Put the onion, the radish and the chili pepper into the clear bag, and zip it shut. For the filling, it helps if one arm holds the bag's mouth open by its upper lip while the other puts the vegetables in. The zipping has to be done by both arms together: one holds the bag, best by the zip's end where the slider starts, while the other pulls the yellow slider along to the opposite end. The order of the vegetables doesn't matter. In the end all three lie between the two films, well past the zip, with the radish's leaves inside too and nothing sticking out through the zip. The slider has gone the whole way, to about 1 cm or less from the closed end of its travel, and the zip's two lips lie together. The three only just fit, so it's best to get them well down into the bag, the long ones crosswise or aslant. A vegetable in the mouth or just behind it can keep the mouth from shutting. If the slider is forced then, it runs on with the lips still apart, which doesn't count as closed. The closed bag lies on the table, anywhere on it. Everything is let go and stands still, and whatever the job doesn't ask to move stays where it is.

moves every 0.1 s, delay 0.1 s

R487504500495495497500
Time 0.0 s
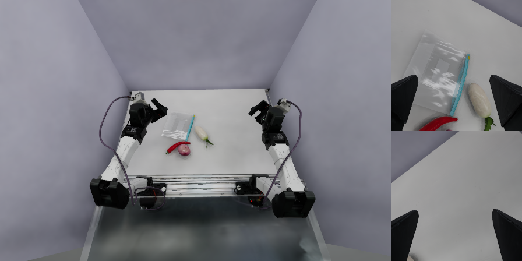C560 R583674382520532593582546467089 L441673383512538592584447511089

R473509499490491493500
R461513499485486490500
R457509499484484488500
R461504499485485487500
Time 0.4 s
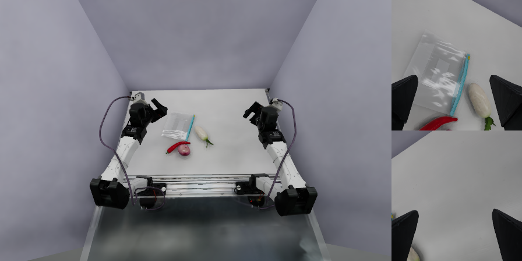C560 R574679381511541590588539471089 L441673383512538592584447511089

R463505498485486486500
R462508497484486486495
R463511496484486485495
R464512496484486485495
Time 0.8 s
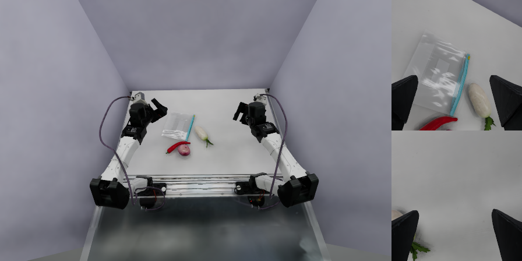C560 R560683381501555583595525482086 L441673383512538592584447511089

R464512496484486485500
R464513496484486486500
R464513496484486486500
R464515495484486486500
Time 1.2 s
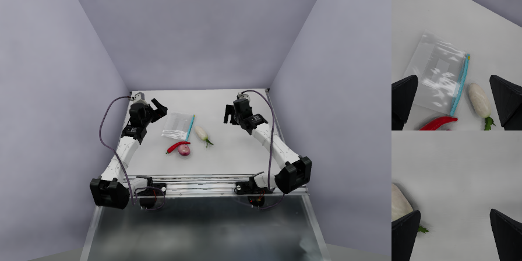C560 R547689380496569572599511495084 L441673383512538592584447511089

R464515495485485486500
R464517495485485486500
R464517495485485486500
R476509496489489489500
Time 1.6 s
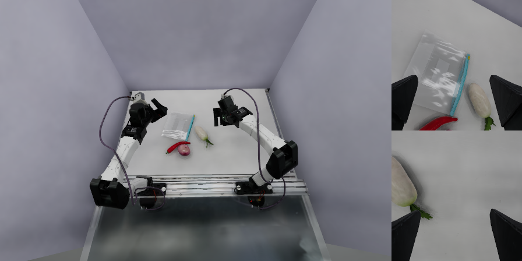C560 R535697379495581558599499510084 L441673383512538592584447511089

R476510495489489490500
R474512494488488490500
R477507496490489492500
R471514494488487491500
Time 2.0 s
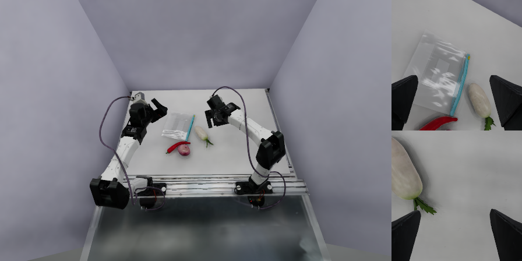C560 R527702379497588548597492521084 L441673383512538592584447511089

R471517491486486490500
R475510494489489492500
R473513492488488492500
R478513489488489492500
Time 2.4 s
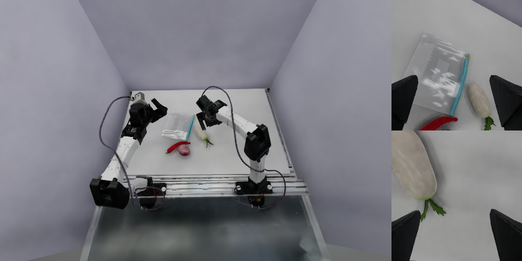C560 R518708379499593538593487533084 L441673383512538592584447511089

R477511492489489493500
R483508491491491494500
R487507490491492494500
R489504491492493495500
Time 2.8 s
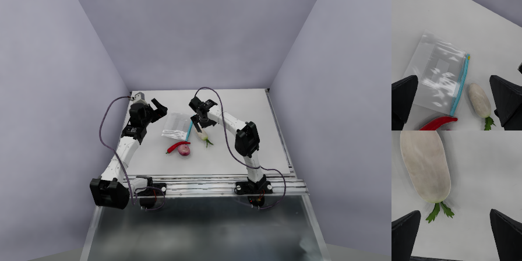C560 R512713378502596529590485542084 L441673383512538592584447511089

R488502493493493496500
R489504492493493496500
R490503490494494495500
R491502491494494496500
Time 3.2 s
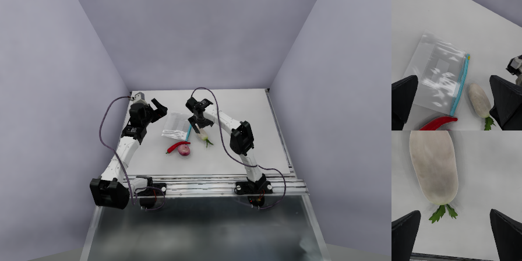C560 R509715378504597524587485547084 L441673383512538592584447511089

R491502491495495496500
R492502492495495496500
R494501492495495496500
R496499492496496497500
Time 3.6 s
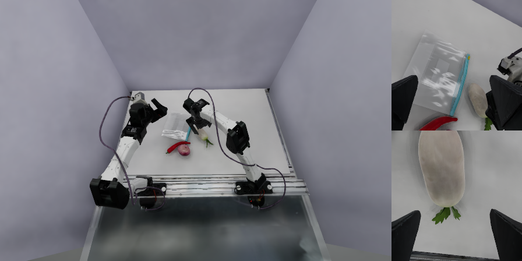C560 R506716378505598521585484550084 L441673383512538592584447511089

R498498492497497498500
R499496492498497498500
R498496493498498499500
R498496493498498499500
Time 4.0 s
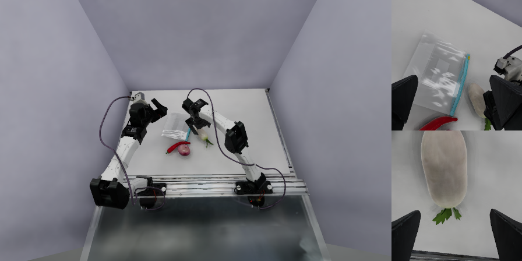C560 R506717377506598520584484551084 L441673383512538592584447511089

R498496495
R499498497
R501501498
R501502499
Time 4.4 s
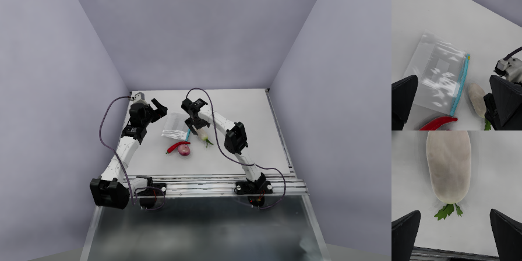C560 R505716376506598519583485553084 L441673383512538592584447511089

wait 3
R496513505
R493525510
R493534512
R492537514
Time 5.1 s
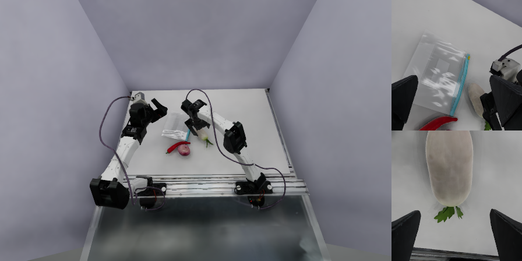C560 R505720376508598517583484554084 L441673383512538592584447511089

R495532514502500502500
R498529513502500502500
R500526511
R501524511
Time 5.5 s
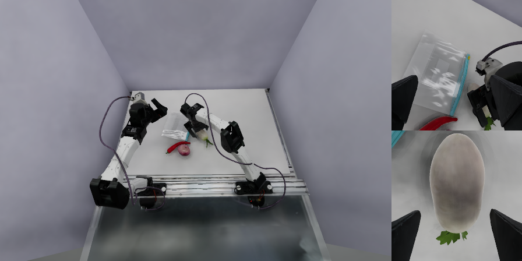C560 R503729378508598517582484554084 L441673383512538592584447511089

R502517509
R502511508
R503506507502501501475
R504505506501501501475
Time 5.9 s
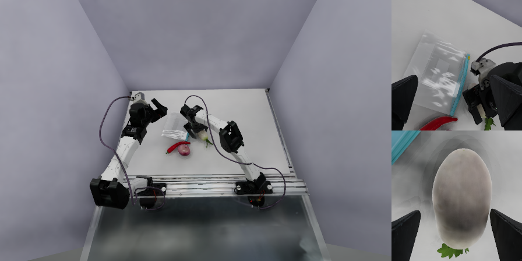C560 R502733379507598517582484555080 L441673383512538592584447511089

R505505505501501500482
R505503505
R504502504
R503500503
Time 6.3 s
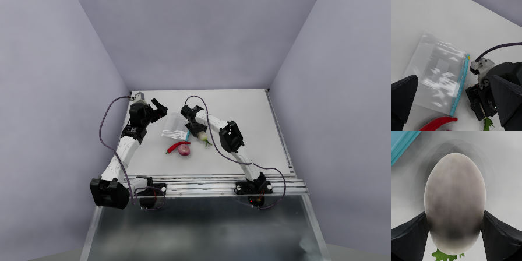C560 R503734380507598517582484555059 L441673383512538592584447511089

R501499502
R500498501501500500479
R500497501501500500479
R500497500501500500480
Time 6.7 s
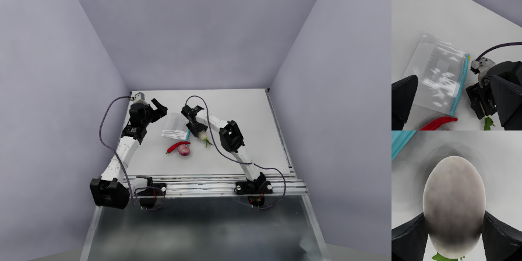C560 R503735380507598518583484554058 L441673383512538592584447511089

R500497501501500500480
R500497501501500500480
R500497501
R500497501
R504488499501505500490
R508479497501509500490
R513478495501517500490
R516477492501523501490
R518477491501528501490
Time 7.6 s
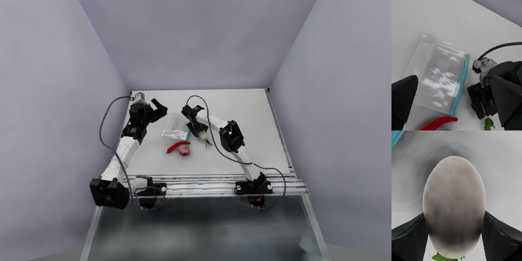C560 R504734380508598517586484549058 L441673383512538592584447511089

R520480489501530501490
R520484487501531500490
R521487486500532499490
R520487486500532500490
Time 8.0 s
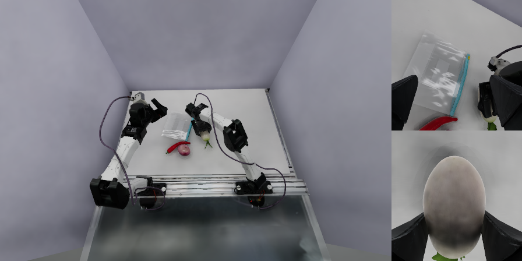C560 R509731377512598515595484526058 L441673383512538592584447511089

R520487487501532500490
R521488486501532500490
R519487487501532500490
R518488488501532500490
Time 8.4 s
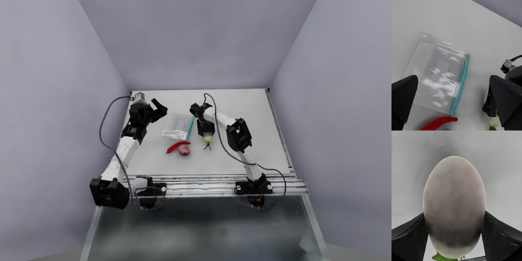C560 R515730374516598511599484499058 L441673383512538592584447511089

R518490487501532499490
R520491486500533499490
R520491485500533499490
R519490486500532500490
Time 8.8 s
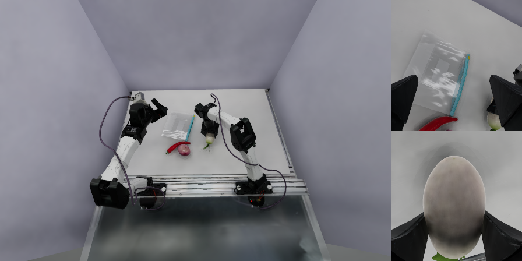C560 R520730372519598507594483471058 L441673383512538592584447511089

R518490485500532500490
R517490484500532500490
R516491484499532501490
R516492483499532501490
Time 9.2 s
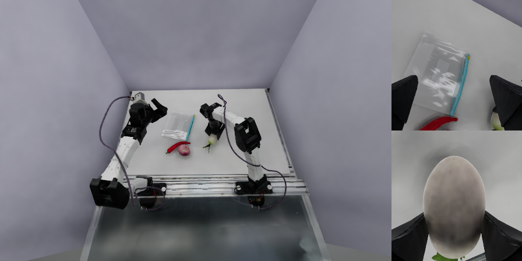C560 R526729369522598503583483446058 L441673383512538592584447511089

R515493484499532501490
R515493484499532501490
R514494484499532502490
R514495484499532502490
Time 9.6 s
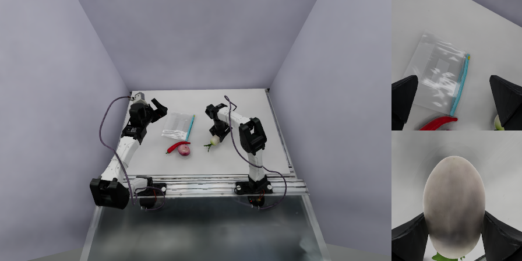C560 R531729366522597497564483425058 L441673383512538592584447511089

R514496485499532502490
R512497487499532502490
R511498488500532502490
R511499488500532502490
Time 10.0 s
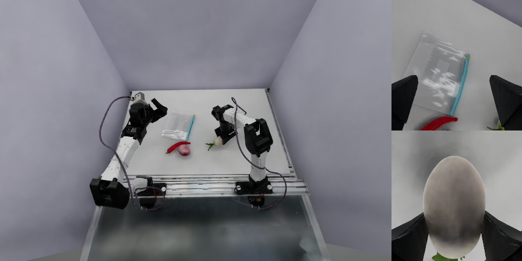C560 R537729362521597491541483411058 L441673383512538592584447511089

R511499488500532502490
R510500489499530502490
R508503490499528502490
R504508493499520502490
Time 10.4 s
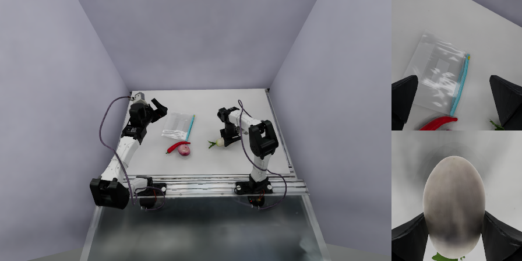C560 R542730360517598487516484403058 L441673383512538592584447511089

R500513494499513501490
R497509497499508502490
R496504497499505502490
R497501497498504501514
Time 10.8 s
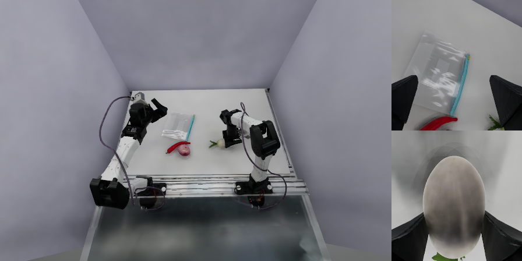C560 R543734360515598486505485401058 L441673383512538592584447511089

R497500495497504501500
R498500493497504501500
R499500493497503501489
R499500493497503500488
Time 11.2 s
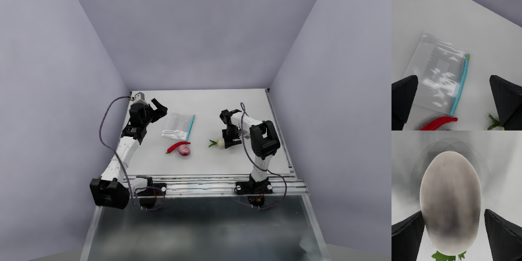C560 R542734360514598487503486401069 L441673383512538592584447511089

R500499495497502500491
R500499496
R501499496
R501499497
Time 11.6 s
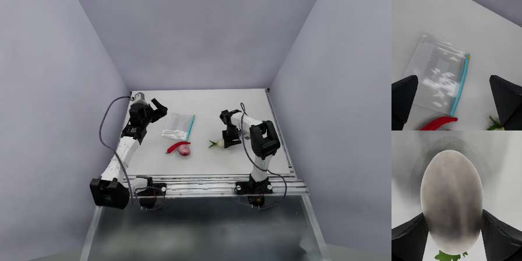C560 R542734359513598485501485401059 L441673383512538592584447511089

R501500499499499499520
R501500500500499500520
R500500501500499500515
hold
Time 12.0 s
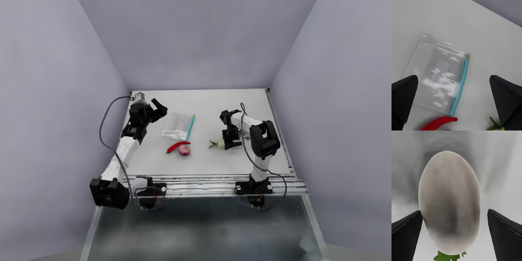C560 R542734358514598484501483401078 L441673383512538592584447511089

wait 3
R497482505
R495465508
R486453510501498501500
R480451506500497502500
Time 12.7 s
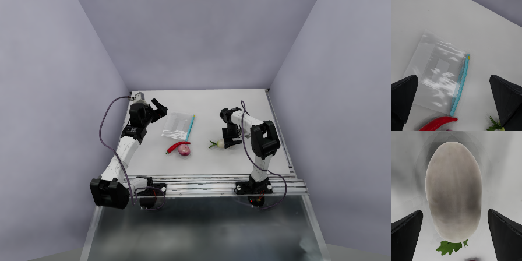C560 R541728361513598485501485401079 L441673383512538592584447511089

R470464497498495503488
R460477492498493505488
R454489491497492506491
R451496493498493507489
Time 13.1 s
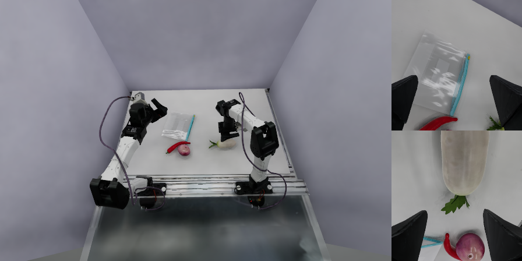C560 R532716363510599489508488401067 L441673383512538592584447511089

R449498498499493508489
R448497500500494509492
R461498500500496507500
R461499500500496507489
